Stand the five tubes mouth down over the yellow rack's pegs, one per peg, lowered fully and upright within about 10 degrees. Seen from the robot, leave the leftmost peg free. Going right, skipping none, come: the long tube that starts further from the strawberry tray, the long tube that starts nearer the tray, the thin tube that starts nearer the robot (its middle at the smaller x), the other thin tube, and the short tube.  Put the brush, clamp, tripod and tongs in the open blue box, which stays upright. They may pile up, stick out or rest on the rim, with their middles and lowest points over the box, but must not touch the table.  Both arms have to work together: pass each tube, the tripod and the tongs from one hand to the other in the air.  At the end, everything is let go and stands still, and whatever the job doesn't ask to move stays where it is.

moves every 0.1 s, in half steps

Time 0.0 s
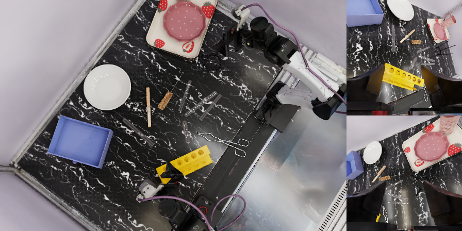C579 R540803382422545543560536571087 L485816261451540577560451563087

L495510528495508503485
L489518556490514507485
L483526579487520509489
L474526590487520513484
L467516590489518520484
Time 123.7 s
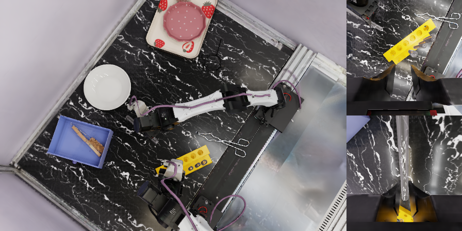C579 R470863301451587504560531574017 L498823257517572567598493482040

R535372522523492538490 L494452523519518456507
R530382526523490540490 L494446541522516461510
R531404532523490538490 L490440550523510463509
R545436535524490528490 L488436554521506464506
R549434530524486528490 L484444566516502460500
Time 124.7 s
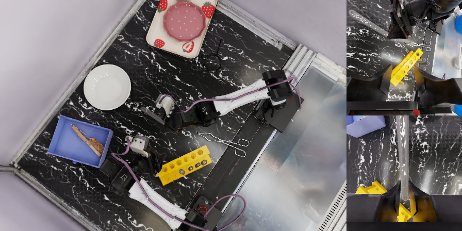C579 R490841308427568511538526589017 L485814282549549572585456471051

R531446517517484522490 L506456566501498466500
R532452515516482520490 L507460568499496467500
R536458517516482520490 L512464571495496467500
R550462520519478521490 L515460589492496464500
R539462515515482519490 L515466572494498470500
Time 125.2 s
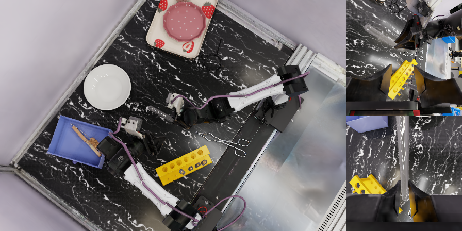C579 R498836311422561509527520594017 L485812296556543571577443473051

R538450513513478523490 L517472571491496470500
R541452511514474524490 L521474573487494470500
R547466512515474519490 L522472572489496473500
R547462509513472520490 L531480574488496475500
R541458504512470521490 L535486566485494474500
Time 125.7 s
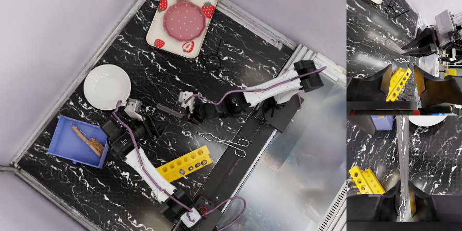C579 R506830314415553505515515598017 L489812309561541568569431479051

R532472500508474516490 L524484546489494481500
R530478501509474513490 L526488542494496487500
R523480499506476513490 L523494538497496492500
R522490500505480511490 L519494531
R516492499504484509490 L524502528
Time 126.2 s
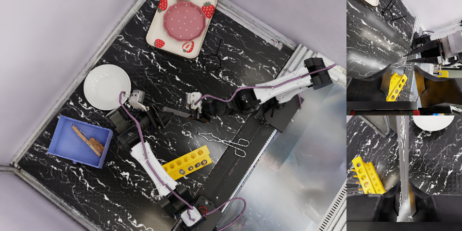C579 R511827313413548497503511599017 L493812316562539568565426482051

R507490500501490509490 L522504521
R503492501500492507490 L521504520
R504496502499494506490 L517500515
R504496502499494506490 L515496514
R504494502499496506490 L513494513
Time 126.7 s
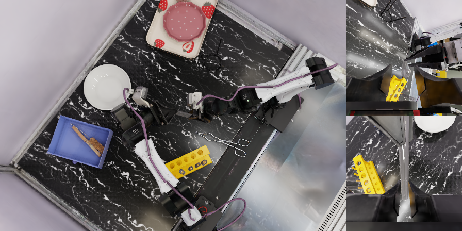C579 R512827313412547495500510599017 L496815319563538568564425483052

R500492500 L515494512
R499492498 L517496510
L514494507
L509490503
R501506502 L504486499
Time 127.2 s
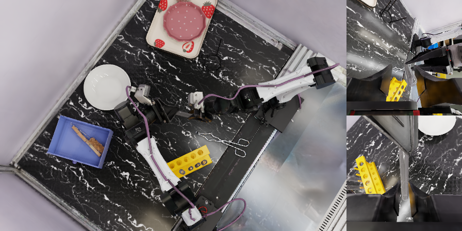C579 R512825313411545493498511599017 L497816322563538568564425483052

R501504502 L503486498
L505486497
L505486497
L505486497
L505486497
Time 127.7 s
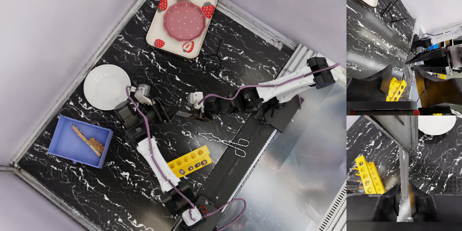C579 R512826313411545494498511599017 L497816322562539568564425484052

L505488497
L503494498
hold
hold
L500504500
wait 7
L502500496498500501500
L504496492497500502500
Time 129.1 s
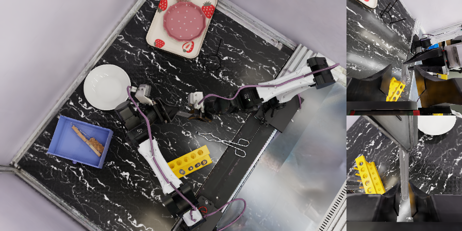C579 R512826313411545494498511599017 L498814321561539568565426484052

L504496492497500502483
L503496493497500502483
L502494496499500503487
L501492497
L501490497
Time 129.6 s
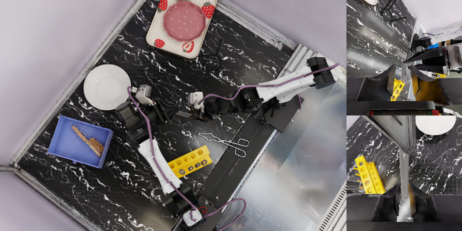C579 R512826313411545494498511599017 L498815321561541568565425486035

L501490497
L501490497502502503473
L500490500504502502473
L500490500504502502481
L497490502504500502491
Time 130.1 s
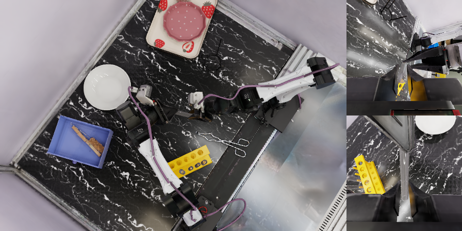C579 R512826313411546494498510599017 L499815320562541567565425487018

L497490502504500502491
L498490501504500502491
R500498500500500500528 L498490501
R500498500500500500529 L498492501
R504498499500500500525 L498492501
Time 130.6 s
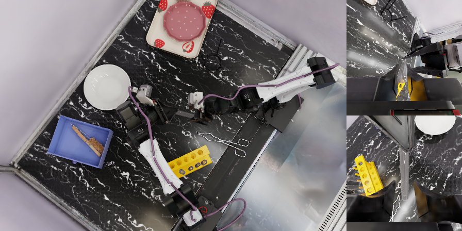C579 R512826313411545494498510599043 L499814320561541567566426485017

R507496500
R520488501
R534482504 L498502501
R555470503 L498504501
R569462502 L498504501
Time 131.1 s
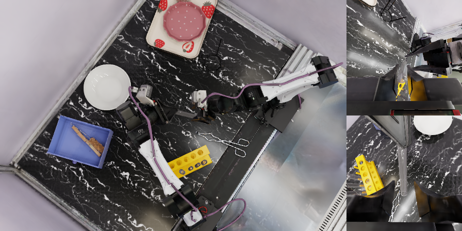C579 R516822314410544495499510599044 L499813320561541568566426485017

R577456496495504496500 L492500496506502513490
R579454495493510493500 L482496488512504525490
R562470495493510490500 L482496488514504527490
R555456485493514490500 L478490479516504535490
R554448480490516490500 L473490470517504539490
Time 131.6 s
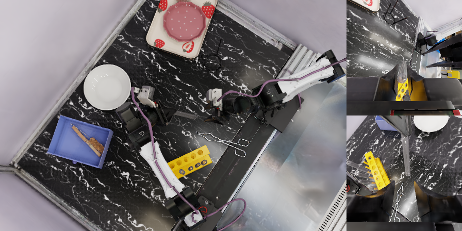C579 R526815313411545495501513599044 L498812320559542569572435478017

R547454480493514490500 L475496471511502534490
R554480476492516488500 L474500465510502537490
R563514472494520485500 L473508460510504539490
R555526475497516485500 L478516464504502531490
R550536478498518487500 L477518455504502534490
